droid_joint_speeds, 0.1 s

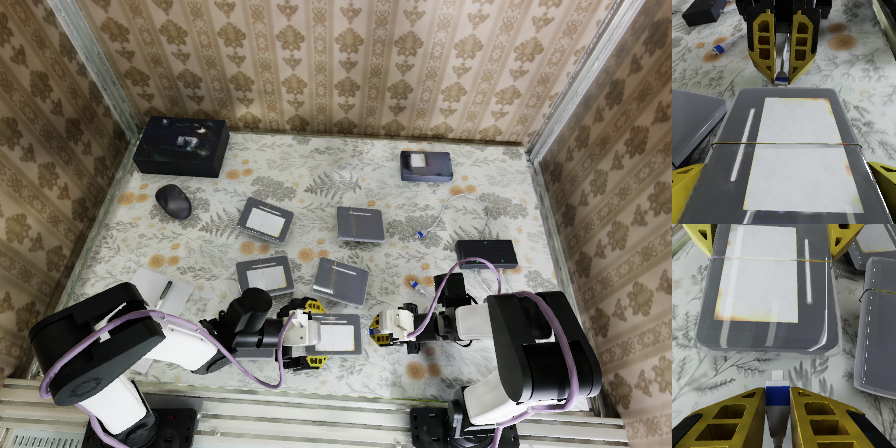R joints 2 91 18 -2 -61 -87, 185 -146 27, 7 88 -47, 98 4 22, 12. L joints -54 100 22 46 27 26, 171 -31 50, 12 -88 -46, -99 -5 -16, 83. Camera -83 -50 884, 53 -1 -85, 0 -100 1

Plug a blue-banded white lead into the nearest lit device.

[0.00, 0.01, 0.01, -0.01, 0.01, 0.03, 1.00, -0.02, -0.03, 0.00, -0.02, -0.02, -0.01, 0.54]
